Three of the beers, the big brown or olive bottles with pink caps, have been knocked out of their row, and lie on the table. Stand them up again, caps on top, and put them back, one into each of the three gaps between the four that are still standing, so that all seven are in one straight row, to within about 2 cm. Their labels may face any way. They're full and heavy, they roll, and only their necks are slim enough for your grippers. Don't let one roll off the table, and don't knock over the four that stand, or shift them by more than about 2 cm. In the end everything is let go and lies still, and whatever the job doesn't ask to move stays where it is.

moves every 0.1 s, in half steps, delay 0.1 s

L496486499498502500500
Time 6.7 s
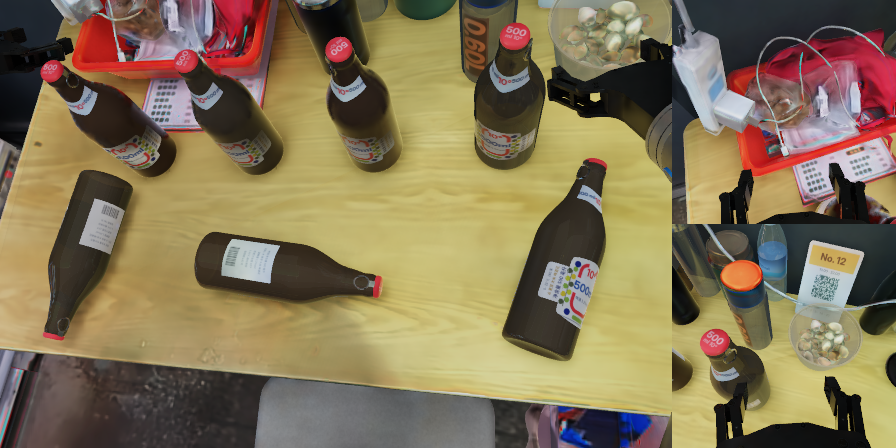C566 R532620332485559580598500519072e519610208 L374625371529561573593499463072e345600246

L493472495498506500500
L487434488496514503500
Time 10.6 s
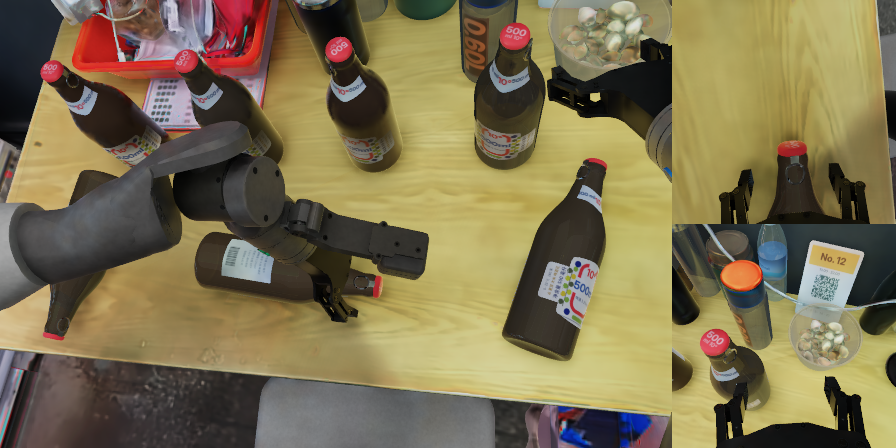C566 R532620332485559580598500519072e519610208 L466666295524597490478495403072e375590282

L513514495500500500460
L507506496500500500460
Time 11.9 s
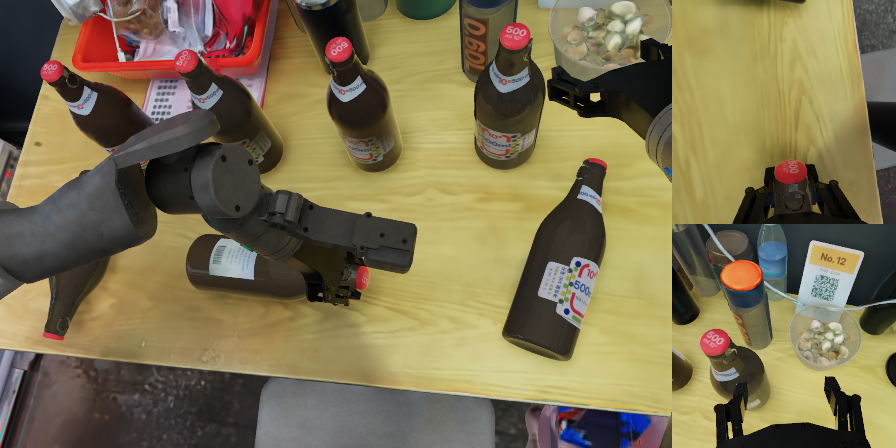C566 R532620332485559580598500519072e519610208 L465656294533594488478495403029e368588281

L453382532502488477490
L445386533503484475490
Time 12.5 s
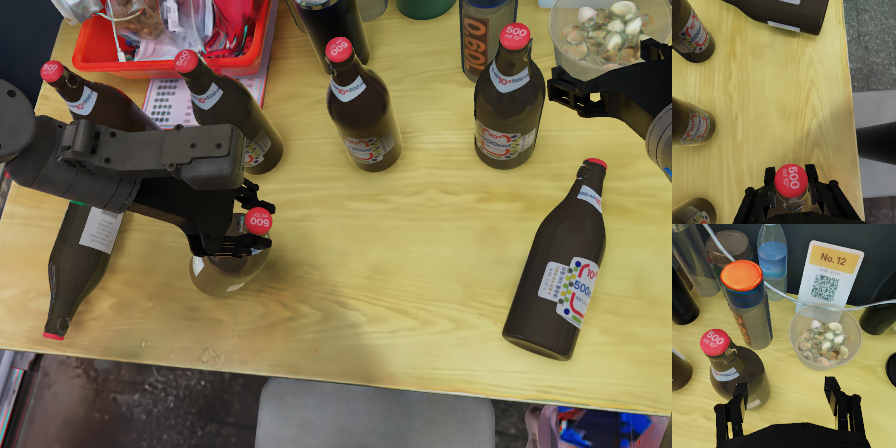C566 R532620332485559580598500519072e519610208 L449628302554584494491499400029e343582271

L447466511502492487490
L459468508502496491490
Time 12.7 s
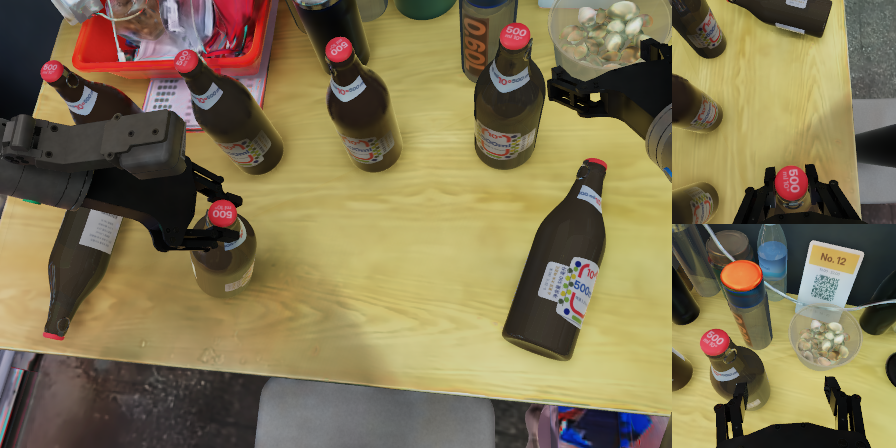C566 R532620332485559580598500519072e519610208 L442624303559580496496499400029e336580265

L481458516502496491490e478474490
L495450527502494491490e491480504
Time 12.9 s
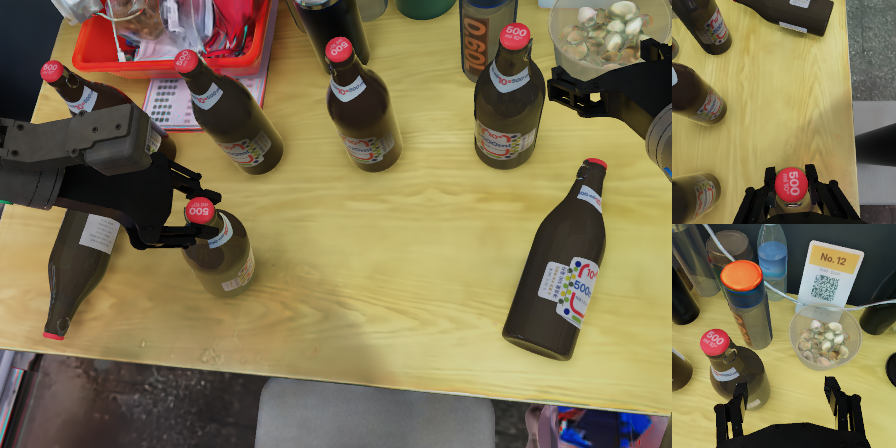C566 R532620332485559580598500519072e519610208 L437621304562578498498499400028e332578261

L526456558504490487490
L549468582505482483490
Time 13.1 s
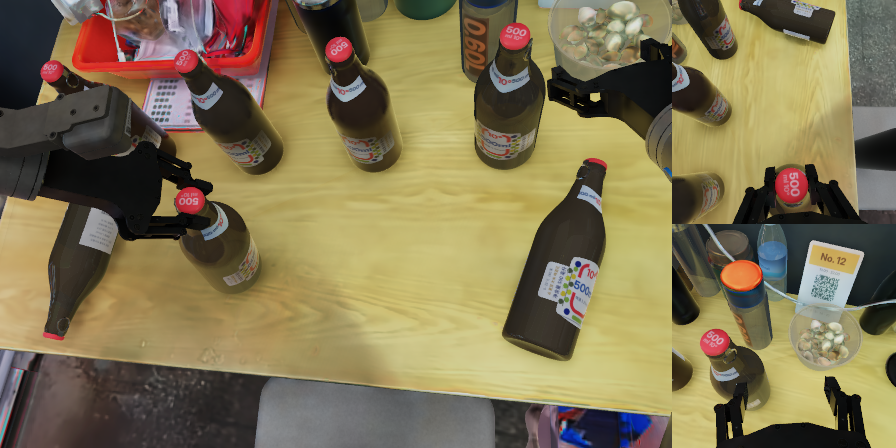C566 R532620332485559580598500519072e519610208 L437617307564577499501498400028e332577262

L564476587505478483490
L565484581503478485490
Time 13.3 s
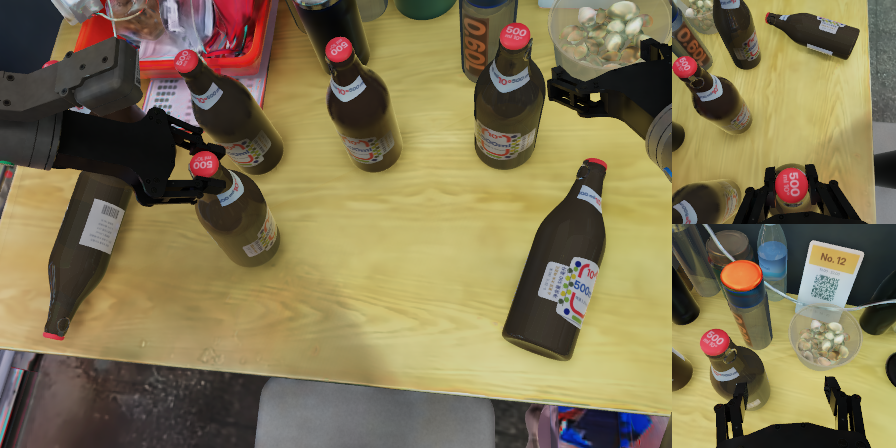C566 R532620332485559580598500519072e519610208 L442616316568573505508500400028e336580265

L550488555502484489490
L534486536502490491490
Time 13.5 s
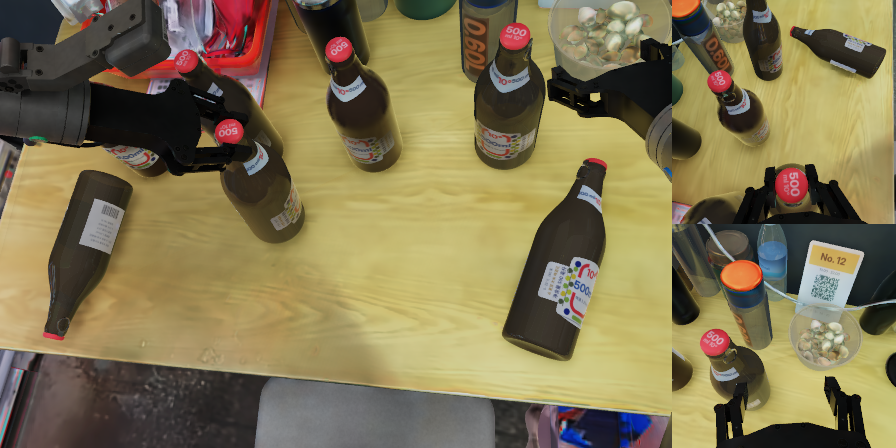C566 R532620332485559580598500519072e519610208 L448616323570571511516500401028e341584267

L516488517501496494490
L508486509
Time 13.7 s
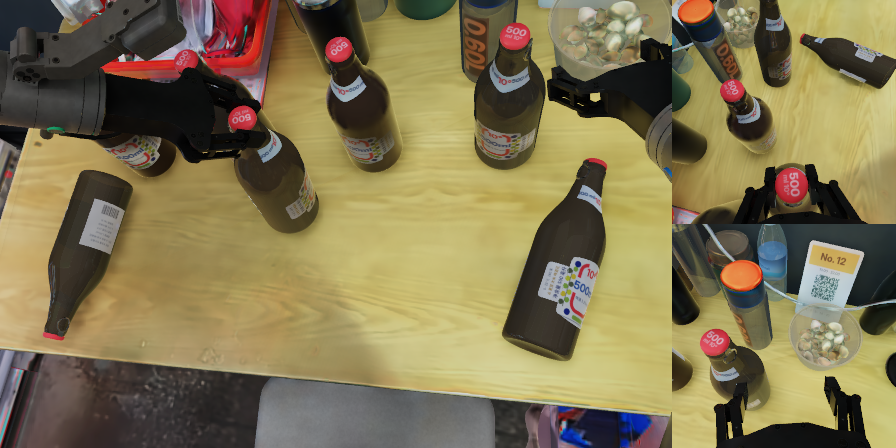C566 R532620332485559580598500519072e519610208 L450616325570570513518499402028e344586268

L505484503
L505482503
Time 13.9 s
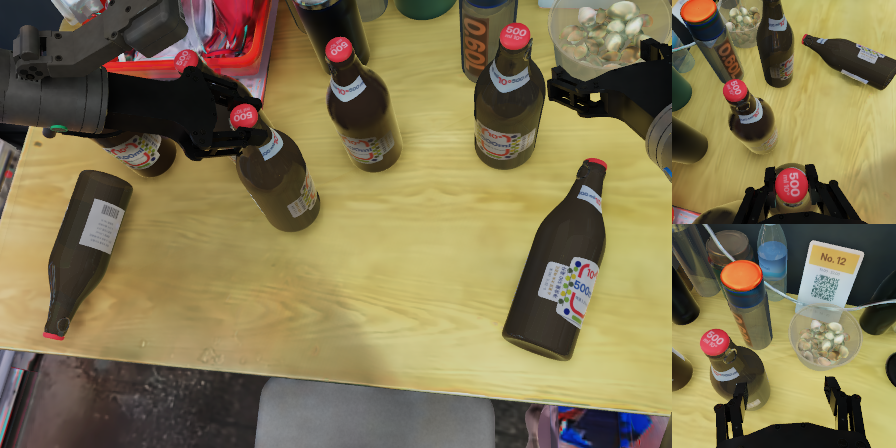C566 R532620332485559580598500519072e519610208 L450616326570570513519499402028e344586268

L505482503
L505482503
L504486501
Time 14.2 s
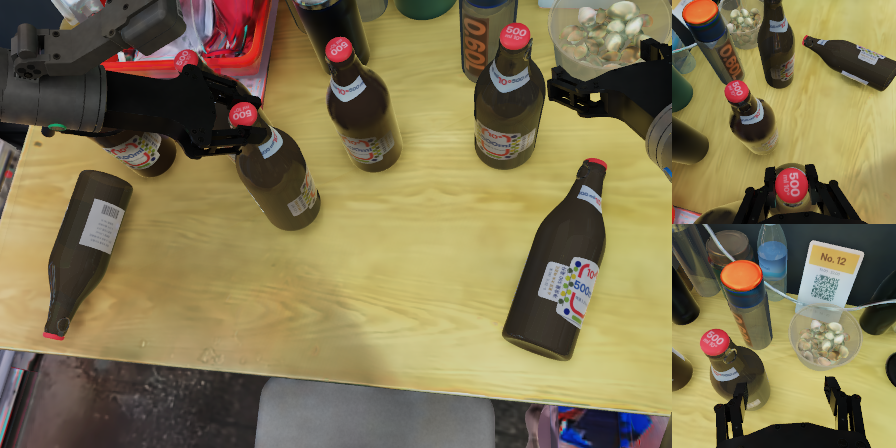C566 R532620332485559580598500519072e519610208 L451616326571569513519499402028e344586268

L504490499
L502494502
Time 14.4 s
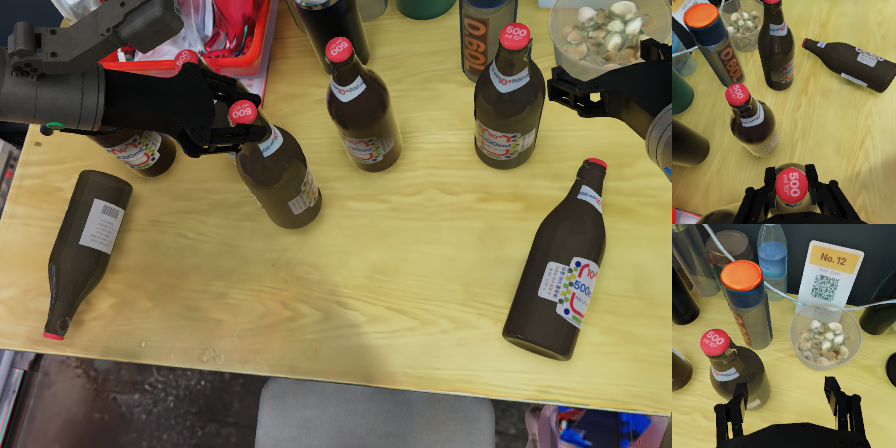C566 R532620332485559580598500519072e519610208 L451615326571569513519499402028e344586268

hold
hold
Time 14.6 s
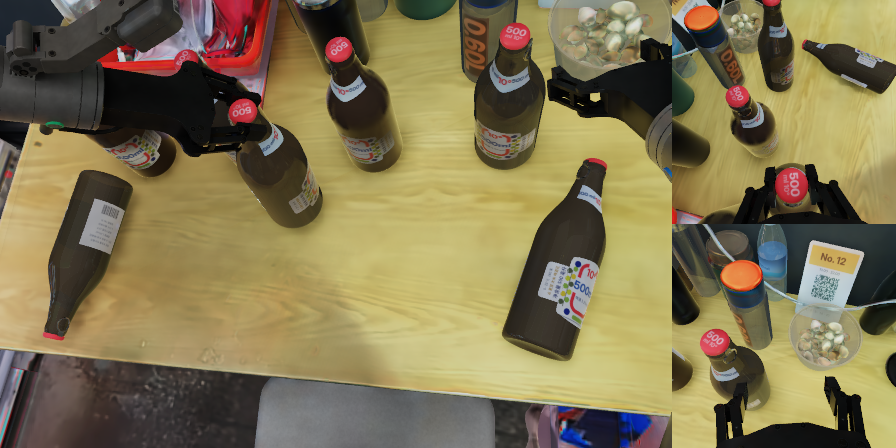C566 R532620332485559580598500519072e519610208 L451614326572569513519500402028e344586269

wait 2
L501500514502500498490
L502500528501500494490
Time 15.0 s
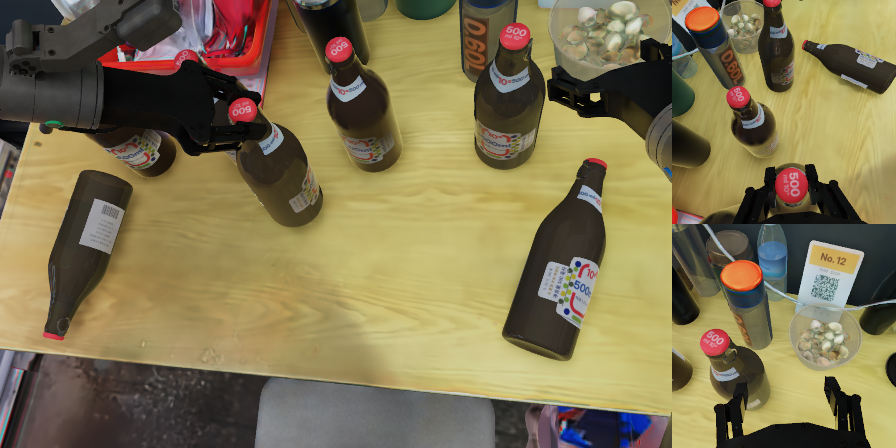C566 R532620332485559580598500519072e519610208 L451614326572568513518500402028e344586269

L502502551501500494490
L501504565501500494490
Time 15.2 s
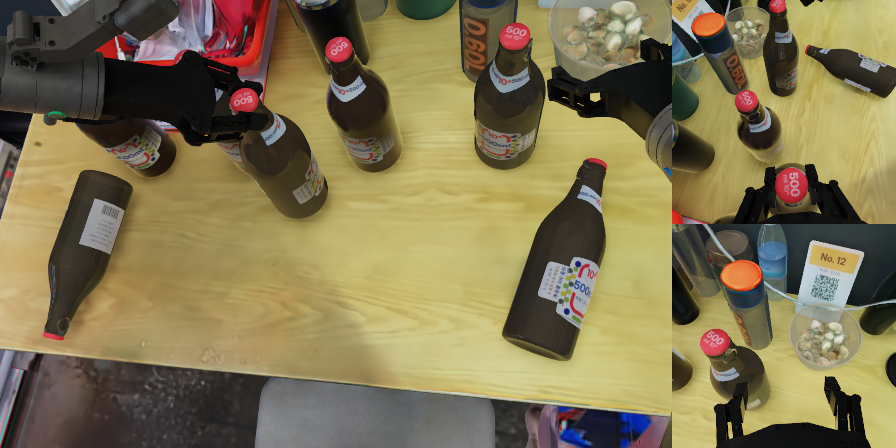C566 R532620332485559580598500519072e519610208 L452614330574566513518499402028e345586270

L502510571503498495490
L503518567
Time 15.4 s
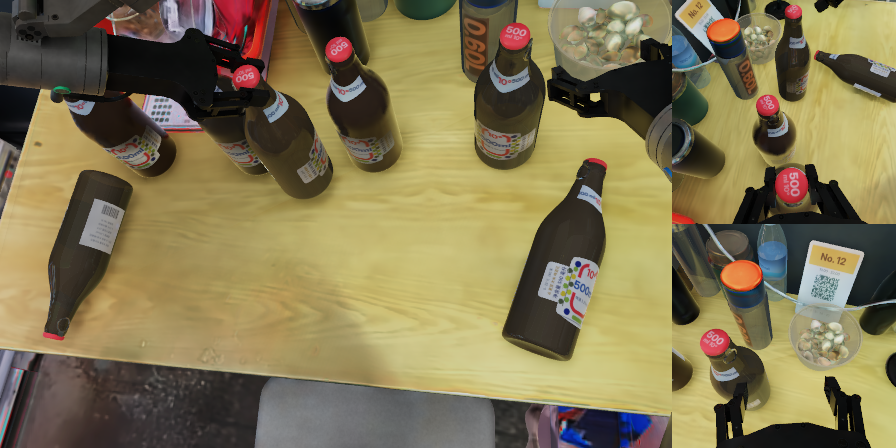C566 R532620332485559580598500519072e519610208 L452614337576564514518500402028e347585272

L504524548
L503524534
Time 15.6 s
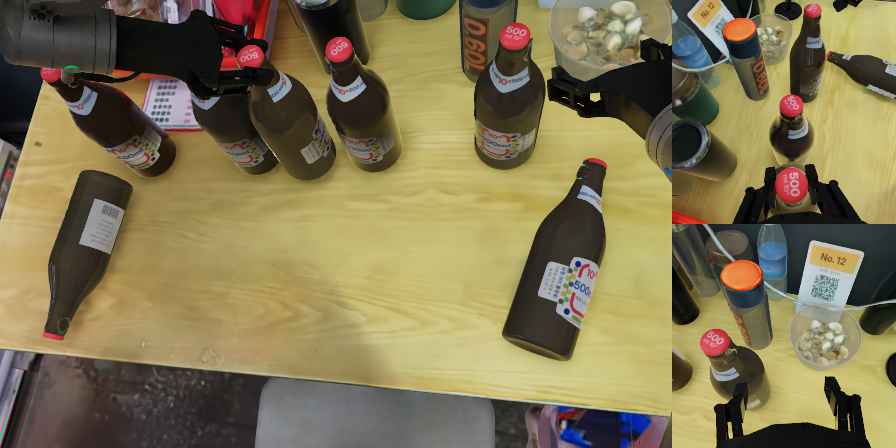C566 R532620332485559580598500519072e519610208 L452616343576563515519500402028e350585275

L501524516
L501522506
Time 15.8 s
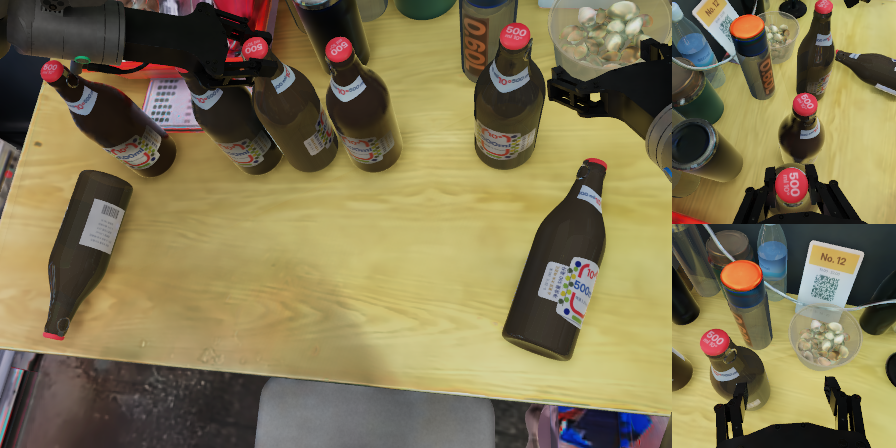C566 R532620332485559580598500519072e519610208 L452618346576564515519500402028e351585276

L500514502
L500510498
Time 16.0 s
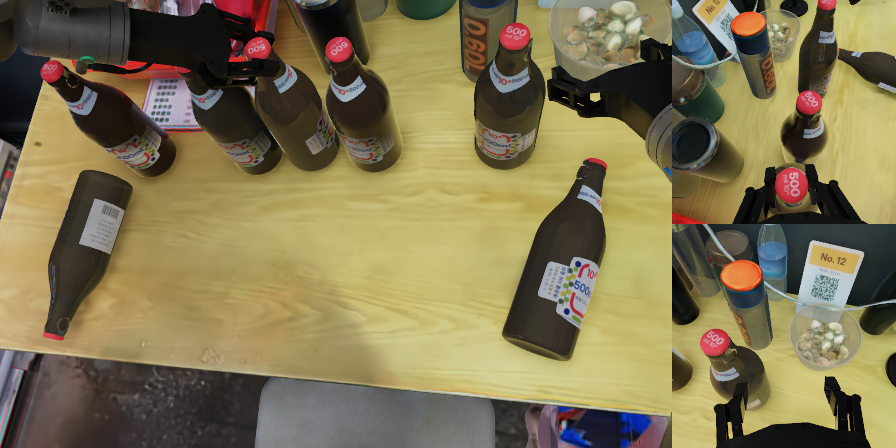C566 R532620332485559580598500519072e519610208 L453619347576563515519500402028e352585276

L500506498
L500506498
